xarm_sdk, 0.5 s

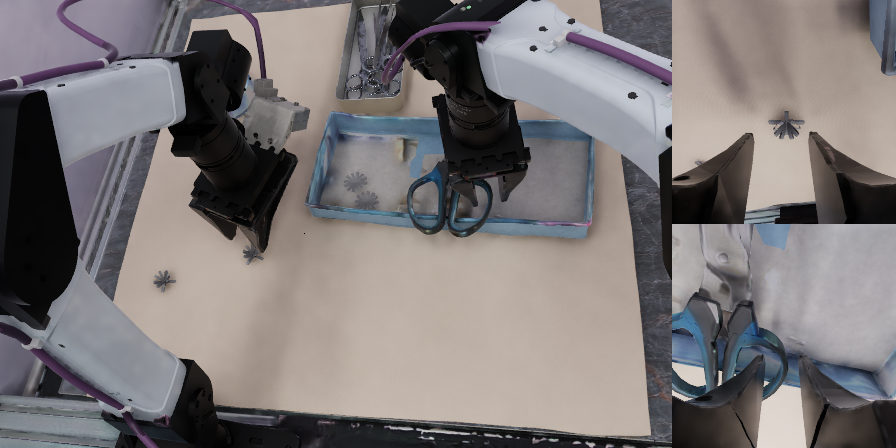R 329 61 48, 20 6 -98, 28 -96 0, 28. L 252 333 34, 7 1 -100, -27 -96 -3, 39. Camera -82 -29 703, 45 32 -84, 24 -94 -23
right.set_servo_cartesian([329.1, 61.1, 47.9, 180.0, -11.8, 16.0])
right.set_gripper_position(275)
left.set_servo_cartesian([251.6, 332.6, 34.3, -178.5, -3.6, -15.6])
left.set_gripper_position(382)

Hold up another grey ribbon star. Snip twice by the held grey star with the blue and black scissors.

right.set_servo_cartesian([328.4, 58.9, 46.1, 179.9, -11.2, 16.5])
left.set_servo_cartesian([242.8, 330.4, 17.6, -179.7, 0.6, -15.0])
left.set_gripper_position(394)
